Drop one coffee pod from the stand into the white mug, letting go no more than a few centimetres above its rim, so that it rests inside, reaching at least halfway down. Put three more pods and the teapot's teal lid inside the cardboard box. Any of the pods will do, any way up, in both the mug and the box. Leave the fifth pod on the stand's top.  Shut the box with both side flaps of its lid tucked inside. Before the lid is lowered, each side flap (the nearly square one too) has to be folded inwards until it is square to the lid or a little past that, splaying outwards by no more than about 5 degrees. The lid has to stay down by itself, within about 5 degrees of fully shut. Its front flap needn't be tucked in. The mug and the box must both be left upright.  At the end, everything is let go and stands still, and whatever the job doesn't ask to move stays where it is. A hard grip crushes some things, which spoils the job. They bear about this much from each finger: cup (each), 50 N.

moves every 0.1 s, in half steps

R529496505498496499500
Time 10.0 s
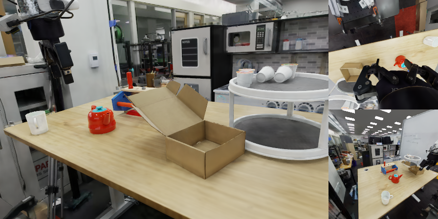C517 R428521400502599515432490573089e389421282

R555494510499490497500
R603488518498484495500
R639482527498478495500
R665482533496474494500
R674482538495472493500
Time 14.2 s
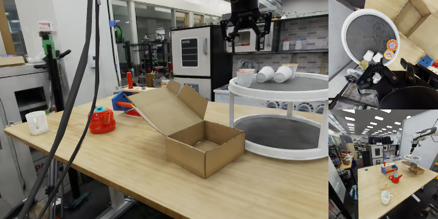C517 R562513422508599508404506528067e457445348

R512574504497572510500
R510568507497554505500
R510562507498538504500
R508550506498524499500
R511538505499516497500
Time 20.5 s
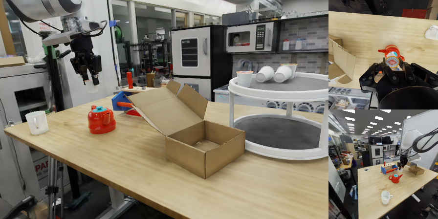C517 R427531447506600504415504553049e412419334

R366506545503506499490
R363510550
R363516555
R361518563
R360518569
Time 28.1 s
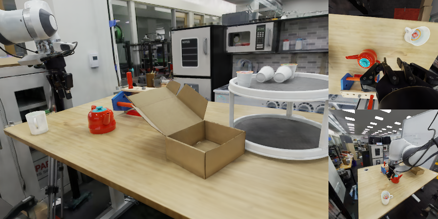C517 R399545463506600504415503553044e409428353

R642478462491488509500
R637478463490490511500
R632478463492490512500
R606482468493490510500
R581486471493490510500
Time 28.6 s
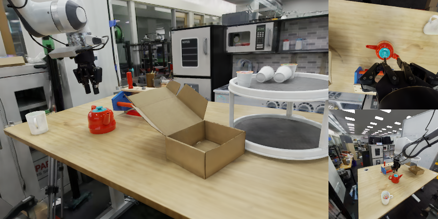C517 R426541460504600502413502550044e416426350

R538490477494492508500
R509492482494492508500
R491494487494492508500
R486494488496494509500
R487494489496494507500
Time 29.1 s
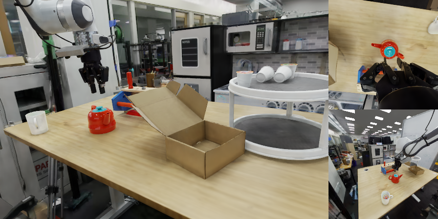C517 R431541459503600501413502549044e417426349

R487494489496494507500
R491494491497496505500
R495494493
R497496496
hold
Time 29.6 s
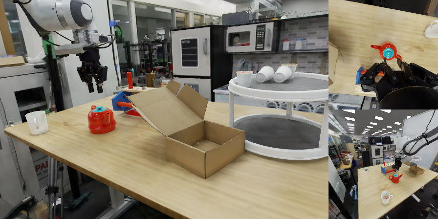C517 R429540458500600500412500547044e417426348

hold
hold
hold
hold
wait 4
R502532496
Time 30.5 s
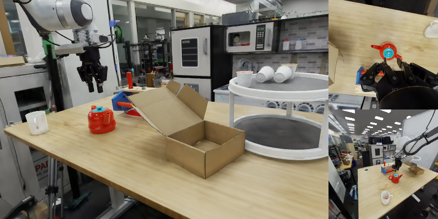C517 R429540457500600500412500547044e417426349

R503560495
R504584496
R505596503
R506584510
R507568513
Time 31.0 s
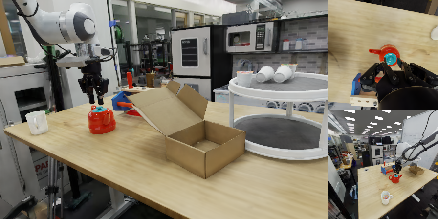C517 R429552455498600498412499547044e418428352

R509544513
R509526513504500496500
R512514513504500496500
R512508513504500496500
R512508513505500494500
R512508513505500494500
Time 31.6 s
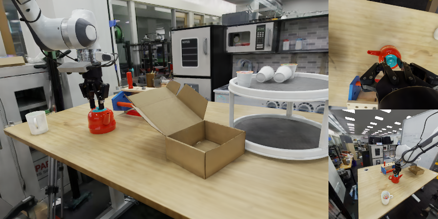C517 R429556455498600498412499547044e419430354

R509508513505500494500
R509508509
R504508504502502496460
R501506503501502498460
R499504502501502498460
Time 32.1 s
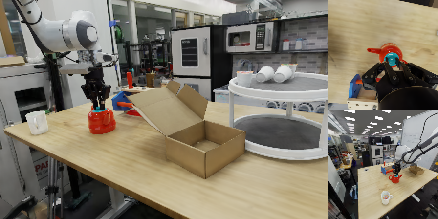C517 R430557457500600500412500547029e419430355

R497500501500502500468
R499502497498502499474
R499502497498500499474
R499502497498500499474
hold
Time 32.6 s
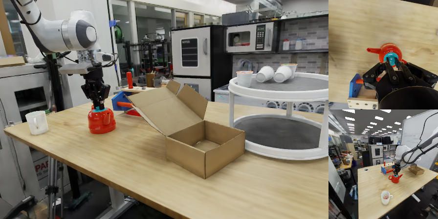C517 R430557457500600500412500547026e419430354

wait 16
R502472496
R502442496
R519396489501500503490
R534350486505502503490
R568336467511502505490
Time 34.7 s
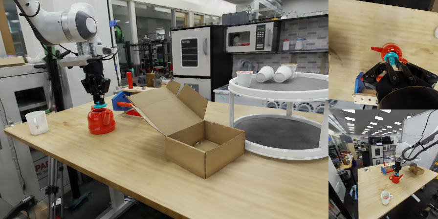C517 R433548455501600497413502548026e419428351

R595340449513502506490
R621380428513500509490
R632420414515500510490
R634456406514500512490
R634474406515500510490
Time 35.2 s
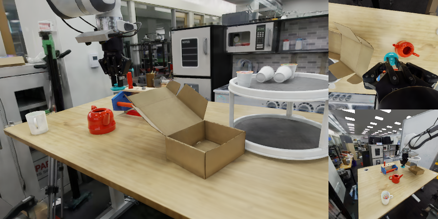C517 R457533441497600499414498552026e420421338

R632478412517500511490
R632476419521502508490
R634474424523502507490
R636472425523502507490
R637472428522500504490
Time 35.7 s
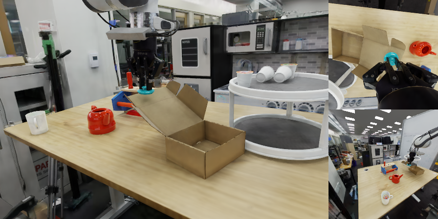C517 R484533423491599503417490555026e425420332

R640472429522500504490
R640474431521500504490
R643476433520502505490
R644494440520502505490
R646510445518500504490
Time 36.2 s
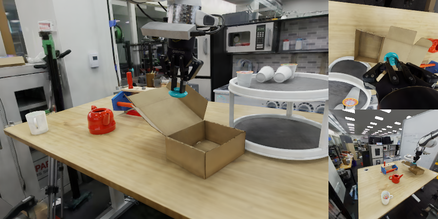C517 R510533405487599510420484557026e431421330

R624550462516498504490
R601582477514498503490
R567588500513496502490
R550582516513496497490
R540546527512498495490
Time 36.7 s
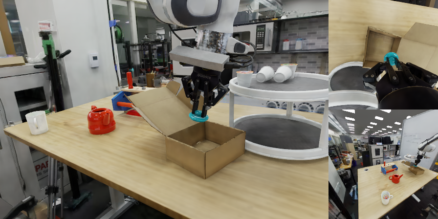C517 R521551397482598511421478558026e442427336

R535510529513498493490
R533484528513498491490
R531472527514498489490
R529472523514498489490
R527474522513498491490
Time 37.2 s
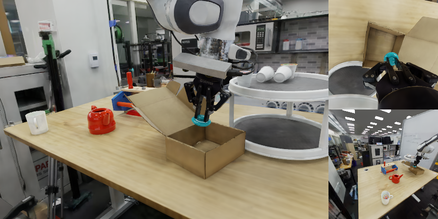C517 R523553399483598513421479557026e444429337

R519478516512498495490
R512484508509500496490
R504490500
R499494497
R493498496
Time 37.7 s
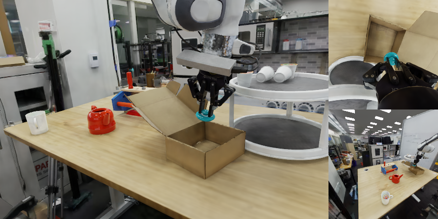C517 R526550401486597517420478556026e444429337

R490502497
R491502496
R493502496
R497500496
hold
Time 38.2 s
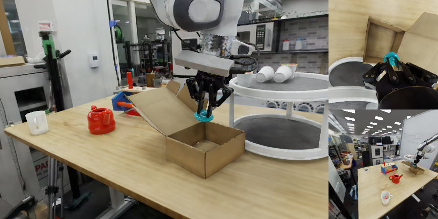C517 R525550400485597517420478556026e444429336

hold
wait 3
R497526501
R496550500
R495582502499498502490
R498608504
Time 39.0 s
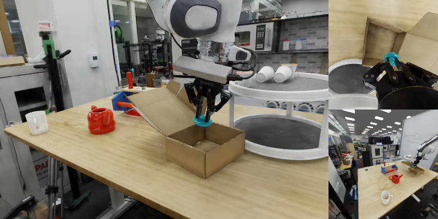C517 R523555400486597518420478556026e444429337

R504608506
R508600506
R511576505
R512556508
R513536509
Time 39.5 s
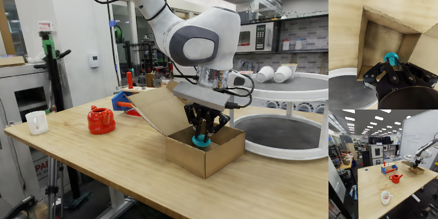C517 R522570399485597517420478556026e449434341

R513524511
R514516512
R513512511
R513512511500498500514
R513512511500498500509
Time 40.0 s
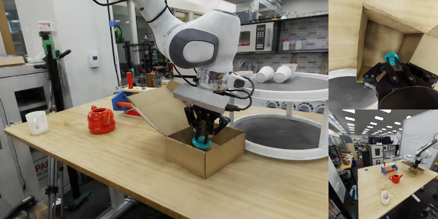C517 R523571399485597517420478556029e450435342

R513512511500498500509
R513512511
R510512507
R507508504
R504504502
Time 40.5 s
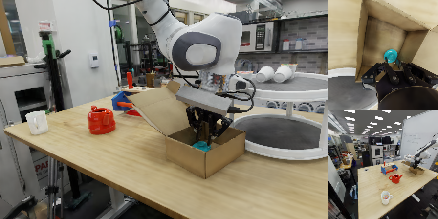C517 R524573401485597517420478555035e451437343

hold
R498496499
R496496498
R495496497
R495496497
R495496497
R495496497
R495496497
R495496497
R496496496
R496496496
R496496496
R496496496
R496496496
R496496496
R496498496
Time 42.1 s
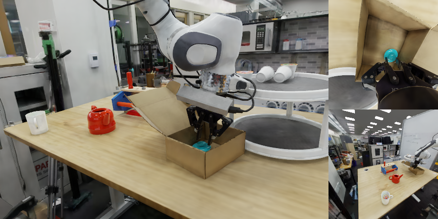C517 R524572401485597517419478555035e452437343

R497498496
hold
hold
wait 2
R504472497
R504442496
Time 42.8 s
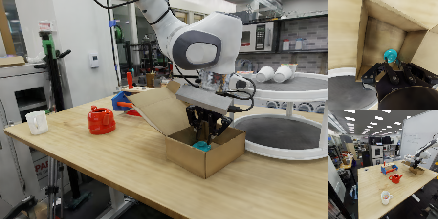C517 R524571400485597517419478555035e451436342

R511394492
R516356490
R528332494496506498500
R540326500493510496500
R558334513490512493532
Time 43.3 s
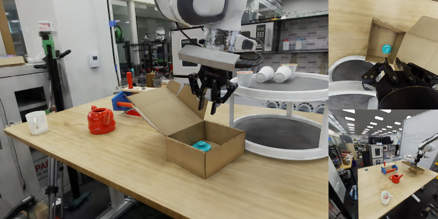C517 R527544399485598516419479555036e444428335

R575348524487514491532
R596368541483518489530
R612384554479520487521
R628406566478522487512
R640424577476522486500
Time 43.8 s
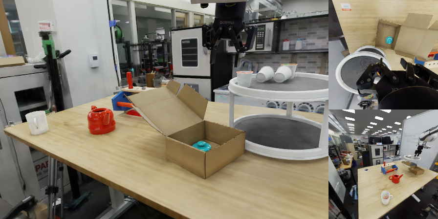C517 R542515403493599509423489563068e444429335

R630454576478520487500
R618476572479518487500
R586500556485512490500
R558512545487508494500
R538518532491506496500
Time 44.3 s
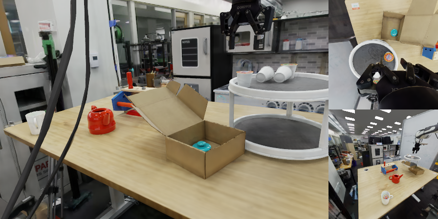C517 R556508410498600502427497568067e455440344

R525514526494506495500
R520512523496506496500
R514512521496504496500
R513510520
R512506517
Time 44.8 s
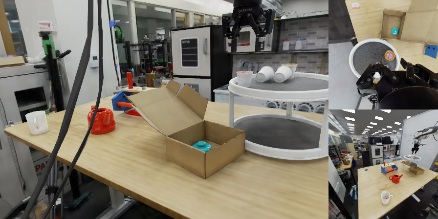C517 R558510412499600500429499570067e457444347

R508500511
R505494503
R503494499
R500494496
R497498496
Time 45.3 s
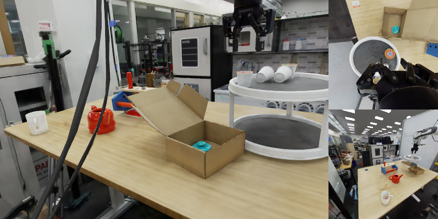C517 R559510413500600499429501570067e458446348

R496500498
R496500498
R496500498
R496500498
R496500498
R496500498
R496500498
R496500500
R496500500
R496500500
R492530498
R491560496
R493582496
R498592499
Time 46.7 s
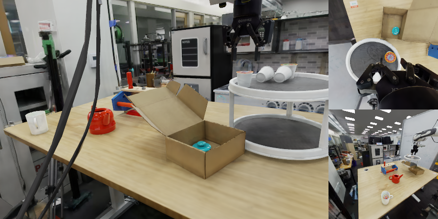C517 R557518412498600498429500571067e458445348

R500574500
R501554503
R504530504504498496500
R506514505504498496500
R508504506504498496500
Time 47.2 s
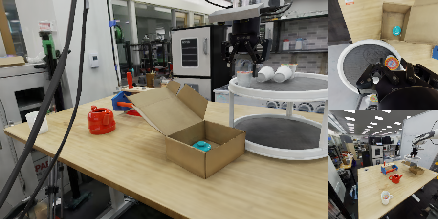C517 R556528411497600498429499571067e457445348

R510500507504498496500
R510498507504498496500
R510498507504498496500
R510498507504498496500
R506498505
R503500504502498496460
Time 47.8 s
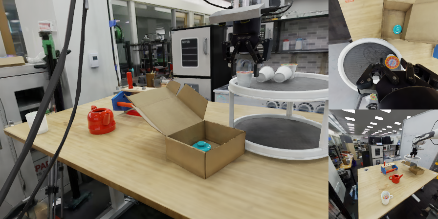C517 R558528412499600499429500570066e457445348

R499500502501500498460
R497500501500500500460
R497498501500500500460
R499500502500500500460
R499500502500500500460
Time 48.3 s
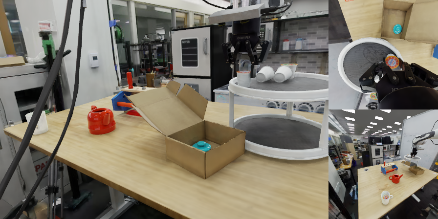C517 R557528412499600500429500570049e457445348

R500500500500500500460
hold
hold
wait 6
R498476499
R497450496
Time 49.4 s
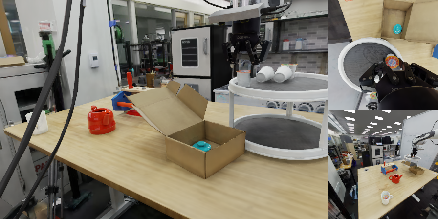C517 R558527412500600500429500570049e456444348

R482432482498502499490
R465422467495504497490
R433444437488508496490
R405472412485510495490
R388514397481514493490
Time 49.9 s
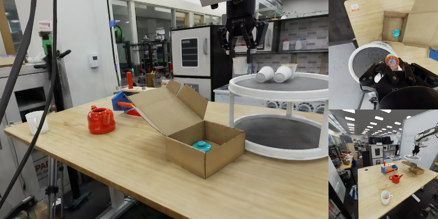C517 R551517406503600498430503571049e449435343

R383544394483514489490
R394584407486514488490
R410610421489512490490
R437624442491508491490
R460628460493506492490
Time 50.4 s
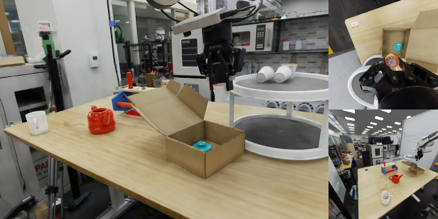C517 R535534392506599491434510574049e438425335

R483606476495506493490
R498582490496506494490
R512546499496504494490
R518520504496504494490
R519504507496504494490
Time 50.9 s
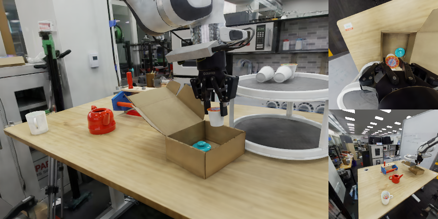C517 R531547388506599491435511575049e439426336

R519498507496504494490
R519498507496504494490
R517498506496504496490
R515498505496502496490
R514500507
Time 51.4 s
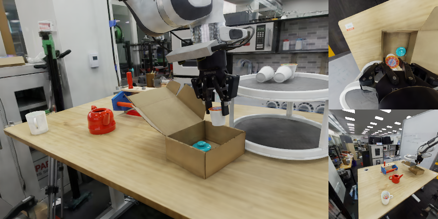C517 R532547388508599490436513576049e439426336

R512502508
R508502506
R504504504
R502502501
hold
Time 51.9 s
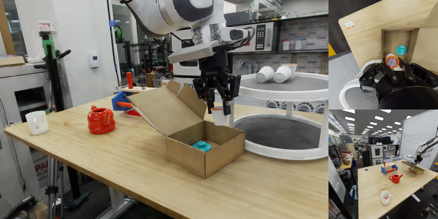C517 R534547390509599489436514575049e440427338

R497498496
R496496496
R496496496
R496496496
R496496496
R496496496
R496496496
R496496498
R496496498
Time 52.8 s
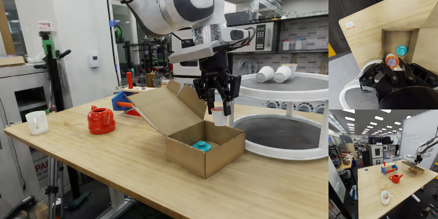C517 R534548390509599489436514576049e440427338

R498496499
R498496499
hold
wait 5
R496526496
R494550495500502500490
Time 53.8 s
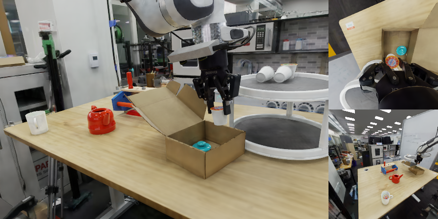C517 R533548389508599489436514576049e440427338

R494582495
R501608498
R509610504
R512602508
R513580511504504496490
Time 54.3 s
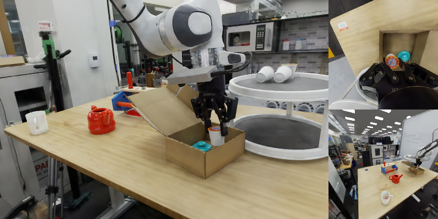C517 R531562387507599487435515575049e444431341

R513560513506504496490
R512540513506504496490
R512528513506504496490
R512518513506504496490
R512516513506504496490
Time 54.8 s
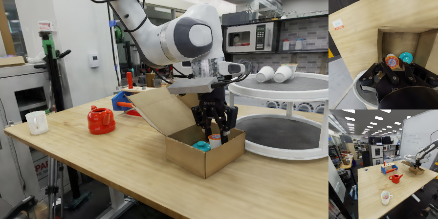C517 R531567387507599486435515575049e446433343

R512516513506504496514
R512516513506504496509
R512516513506504496509
R508514511505504498500
R505512507
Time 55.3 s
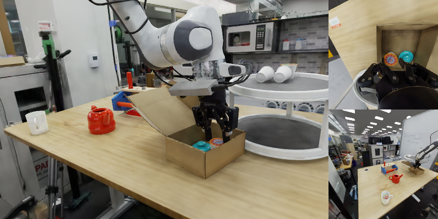C517 R532569388508599489436514576058e446434344

R504506504
R504502502
R504498502
R504496502
R502496501
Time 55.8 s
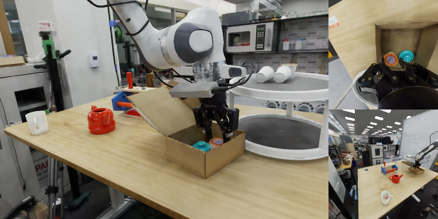C517 R533569389509599489437514576058e447434344

hold
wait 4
R497472501
R496444503
R494398504
R487360503
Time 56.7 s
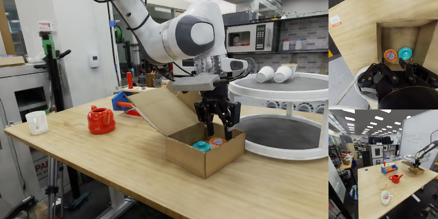C517 R534563390509599490437513577058e445433343

R490332506499490502500
R496322509499480502500
R516330521498456499500
R535346533498438499500
R555380543499422497510
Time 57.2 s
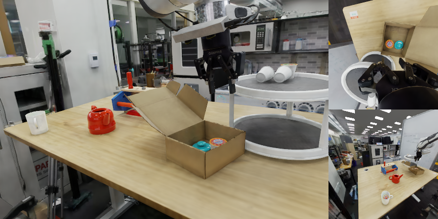C517 R538532397511599495423512563059e439426336

R569408550497412496510
R579438553498408495508
R586460561498406495500
R590476565496406494500
R593484569496406491500
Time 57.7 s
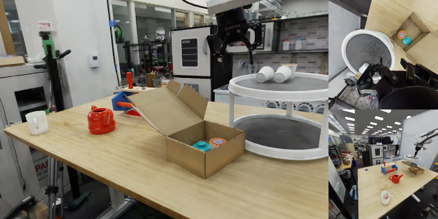C517 R552519407518598504402518512068e444429337

R597486571494406490500
R596486572495406488500
R594484572496408487500
R592482571495410484500
R578486559496426487500
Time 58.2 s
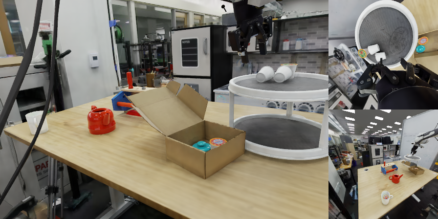C517 R569516418523596513413527458068e455439341

R564488550495438488500
R541494534496460494500
R524498523496476498500
R511500514497486501500
R502500510497490501500
